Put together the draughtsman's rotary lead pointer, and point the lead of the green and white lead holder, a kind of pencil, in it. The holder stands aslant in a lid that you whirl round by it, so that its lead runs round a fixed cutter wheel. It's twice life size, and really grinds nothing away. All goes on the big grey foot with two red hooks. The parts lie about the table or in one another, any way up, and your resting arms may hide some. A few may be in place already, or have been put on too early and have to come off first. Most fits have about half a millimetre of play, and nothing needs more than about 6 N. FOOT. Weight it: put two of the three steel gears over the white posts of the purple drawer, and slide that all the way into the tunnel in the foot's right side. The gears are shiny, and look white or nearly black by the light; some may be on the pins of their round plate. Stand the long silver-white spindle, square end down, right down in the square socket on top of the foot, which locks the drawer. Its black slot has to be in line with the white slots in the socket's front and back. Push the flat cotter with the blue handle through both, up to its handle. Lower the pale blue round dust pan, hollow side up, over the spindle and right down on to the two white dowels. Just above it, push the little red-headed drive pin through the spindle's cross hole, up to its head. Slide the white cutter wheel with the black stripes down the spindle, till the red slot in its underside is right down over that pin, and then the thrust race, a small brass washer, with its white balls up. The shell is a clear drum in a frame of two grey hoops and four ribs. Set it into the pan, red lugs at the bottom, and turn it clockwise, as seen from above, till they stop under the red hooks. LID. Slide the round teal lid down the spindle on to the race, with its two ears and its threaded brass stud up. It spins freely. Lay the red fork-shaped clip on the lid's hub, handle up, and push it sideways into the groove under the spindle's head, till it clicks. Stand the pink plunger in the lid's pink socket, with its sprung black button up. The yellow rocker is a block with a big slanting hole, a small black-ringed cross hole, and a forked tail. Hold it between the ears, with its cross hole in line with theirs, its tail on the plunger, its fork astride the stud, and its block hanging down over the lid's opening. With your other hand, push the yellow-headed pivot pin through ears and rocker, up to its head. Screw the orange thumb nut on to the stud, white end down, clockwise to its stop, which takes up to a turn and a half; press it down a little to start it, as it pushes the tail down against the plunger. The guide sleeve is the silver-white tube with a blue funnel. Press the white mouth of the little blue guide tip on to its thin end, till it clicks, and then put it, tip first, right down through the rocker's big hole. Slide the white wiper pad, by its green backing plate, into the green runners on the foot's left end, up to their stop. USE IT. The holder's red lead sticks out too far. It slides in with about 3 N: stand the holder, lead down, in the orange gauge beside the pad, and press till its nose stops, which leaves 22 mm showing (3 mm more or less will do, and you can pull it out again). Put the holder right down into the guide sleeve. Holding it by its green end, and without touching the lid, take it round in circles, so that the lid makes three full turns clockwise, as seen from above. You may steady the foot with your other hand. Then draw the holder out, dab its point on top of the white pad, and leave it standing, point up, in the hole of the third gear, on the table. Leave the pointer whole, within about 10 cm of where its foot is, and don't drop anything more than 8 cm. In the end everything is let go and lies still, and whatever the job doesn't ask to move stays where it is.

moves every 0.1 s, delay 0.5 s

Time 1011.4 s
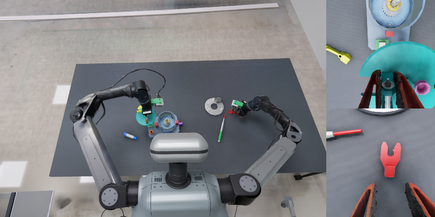C566 R622794369477597510543500590028 L476737346510599497514496401014

L532510495500519498490
L527508495501515498490
L520507497501511499490
L512505499500507499490
L505503500
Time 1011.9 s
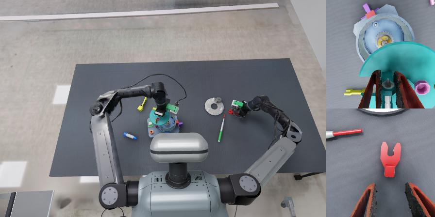C566 R622794369477597510543500590028 L498744346510599493460498409014

L501502501
L500502502
L500502502
L500502501
L500502501
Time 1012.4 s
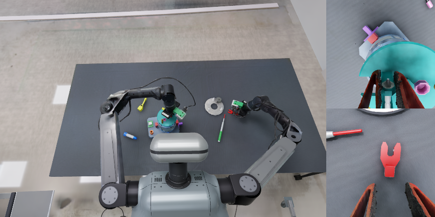C566 R622794369477597510543500590028 L508747344511599491441499419014

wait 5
L500500501
L499501502
L498501502
L498502502500499500490
L498502501
L498501502
L498501501
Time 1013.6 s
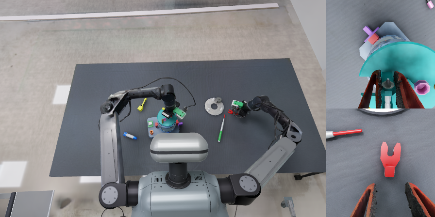C566 R622794369477597510543500590028 L509747344511599491441500420014

L498501501
L498502501
L499503501
L499503501
L499503501
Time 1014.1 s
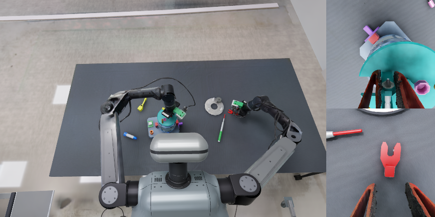C566 R622794369477597510543500590028 L508748345511599491441500419014

L499502501
hold
hold
hold
hold
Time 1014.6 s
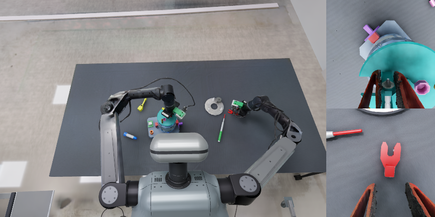C566 R622794369477597510543500590028 L508749345511599491441500419014

L500500500
L500500499
L501503499
L503506499
L503508498
L502509498
L501509499
L501509499
L501505499
L501504499
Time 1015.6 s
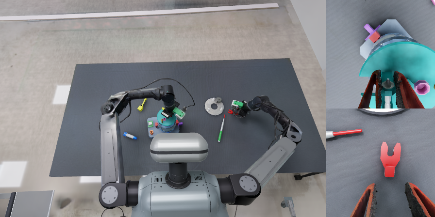C566 R622794369477597510543500590028 L508751346511599492441500419014

L501505499
L501505499
L501505500
L502505499
L502504499
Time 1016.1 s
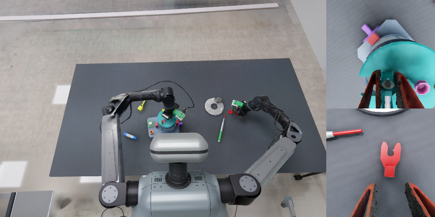C566 R622794369477597510543500590028 L508755345511599491441499419014

L501504499
L501504500
L501503499
L501503499
L501503499
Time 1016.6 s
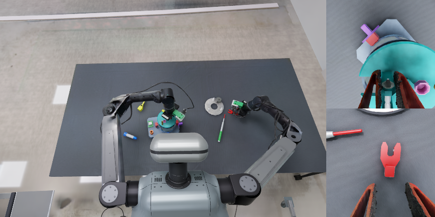C566 R622794369477597510543500590028 L508758345511599491441500419014

L501503499
L502502499
hold
L501501500
L501502500
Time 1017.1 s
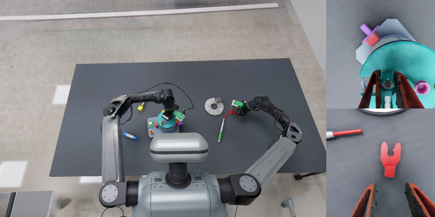C566 R622794369477597510543500590028 L508759345511599491441500419014

L501503500
L501503499
L501503500
L501503500
L501504500
L501503500
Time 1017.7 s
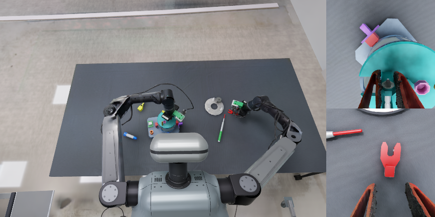C566 R622794369477597510543500590028 L508760345511599491441499419014

L501503500
L501503500
L501503500
L501503500
L500503500
L500503500
L500503500
L500501500
L500499500
L500500499500501500514
L500500499500501500510
L500499499500500500507
L500497498
L501497498
L501498498
L499487499
L498476500
L497462503
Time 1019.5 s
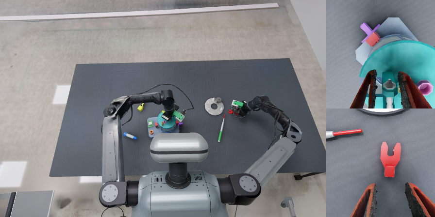C566 R622794369477597510543500590028 L508761346511599492441500419023

L497456503
L487460510
L478467517
L481482515
L491494507
L498500501
hold
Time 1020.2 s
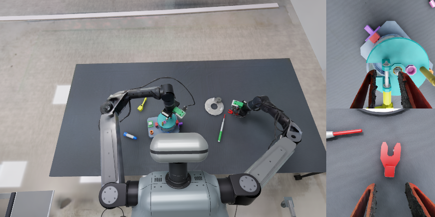C566 R622794369477597510543500590028 L508746346512599491440500420023

L499501501499499500500
L498504505499495499500
L496509511500489499500
L493514517500482499500
L490517522500477498500
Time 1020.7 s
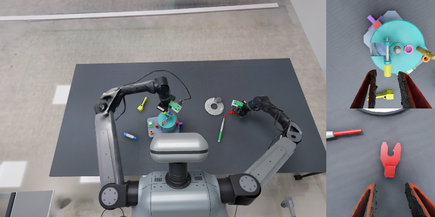C566 R622794369477597510543500590028 L502739350512599492442501419023

L486521527500473497500
L482524530500470497500
L478527532500468497500
L474530532500466497500
L470533532500464498500
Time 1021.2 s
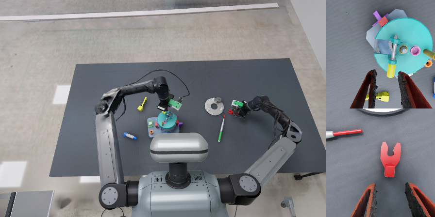C566 R622794369477597510543500590028 L501743354514599494457501410023

L466535531499464498500
L464535529499464498500
L460536526500465498500
L459535523500466498500
L458534520500468498500
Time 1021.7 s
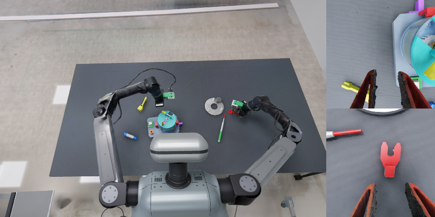C566 R622794369477597510543500590028 L492757369520598504512502401023

L460532517501471499500
L462529513500475500500
L466525509500478500500
L471519508501482499500
L478515505501487499500
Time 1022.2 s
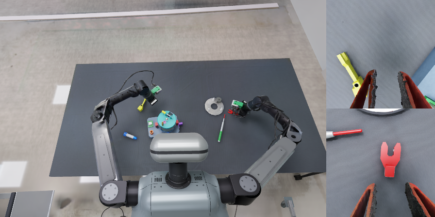C566 R622794369477597510543500590028 L477773380518597514565499424023

L485509503501492500500
L492504502500497501500
L497501502
L498500501
hold
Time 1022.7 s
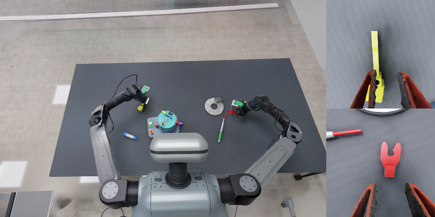C566 R622794369477597510543500590028 L459787386512597522591498460023

hold
hold
R497505502500502500500
R494510504500504500500
R490513504500504500500
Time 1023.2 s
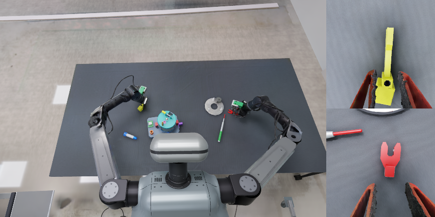C566 R622794369477597510543500590028 L456789386510597523594499465023

R493510502
R495510501
R498511502
R498511501
R497507500
R498504500
R500501501500500500472
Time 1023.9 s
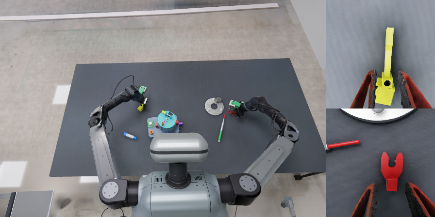C566 R619798371477597511547501588028 L456789386510597523594499465023

R501501501501500500472
R500500501501500500484
R501501500500500500486
R501501499500500499486
R500501499500500500486
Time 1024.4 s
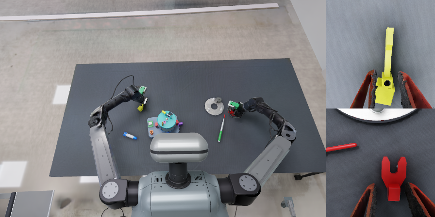C566 R619801371477597511548501588022 L456789386510597523594499465023

R502493500
R501485499
R501475500
R502466503501501500489
R503475504501501500489
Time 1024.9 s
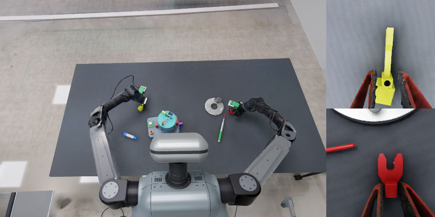C566 R619801371477597512548500588014 L456789386510597523594499465023

R503487504501500500489
R501495502
R500497501
R500497501
R500497501
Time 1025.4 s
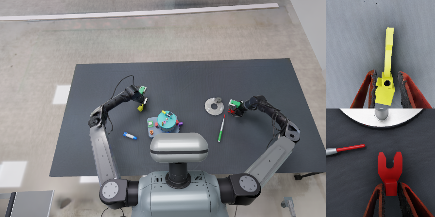C566 R618795370477597510548502588011 L456789386510597523594499465023

hold
hold
hold
hold
hold
hold
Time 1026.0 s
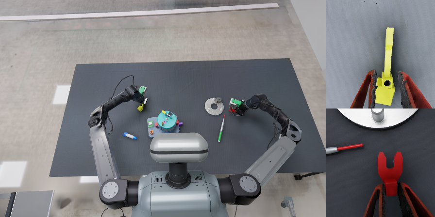C566 R619792371478597511547501588011 L456789386510597523594499465023

R500485500
R500470500
R501452502
R502441503
R503437505
R504438506
R503462505
R501484504
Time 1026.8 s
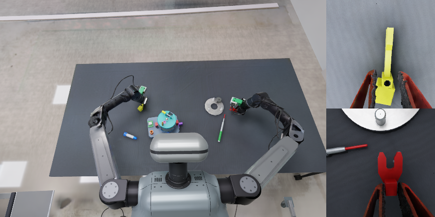C566 R618785370478597510547502588011 L456789386510597523594499465023

R500498500
hold
R498500499
R489498498
R478495496499501500490
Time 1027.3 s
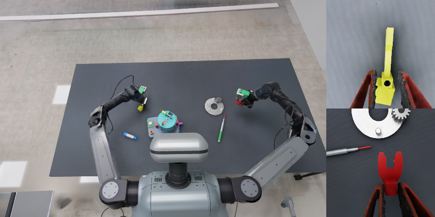C566 R619761372477597512547500588011 L456789386510597523594499465023

R467492494498501500490
R459489492497500500490
R451487489497499500490
R446486484498499499490
R445485480498499498490
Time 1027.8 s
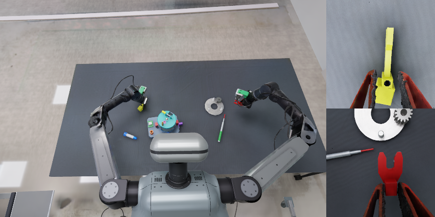C566 R616761370477597511549502587011 L456789386510597523594499465023

R447484476498499498490
R450484473499499497490
R455485470500499496490
R460486469501499496490
R466488470501500497490
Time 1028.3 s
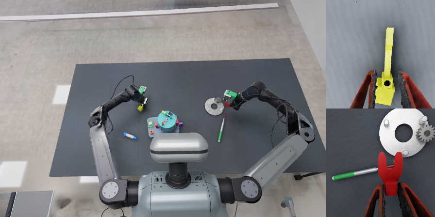C566 R598757364478597506553507584011 L456789386510597523594499465023

R471489471502500497490
R478491474502500497490
R483493478502499497490
R488495485502499498490
R492497491
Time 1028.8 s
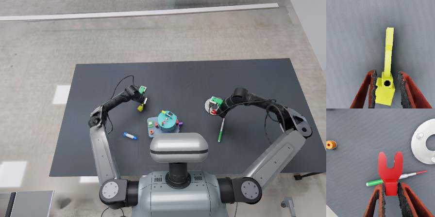C566 R574749347483599504557507582011 L456789386510597523594499465023

R496498497
hold
hold
hold
hold
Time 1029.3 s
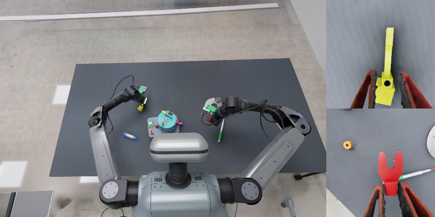C566 R566746336487599506559503581011 L456789386510597523594499465023

hold
R494502502501501499490
R481507507501502499490
R461514510502502499490
R441521511503503499490
R423525506503503501490
R411527497502502503490
R408526488502501504490
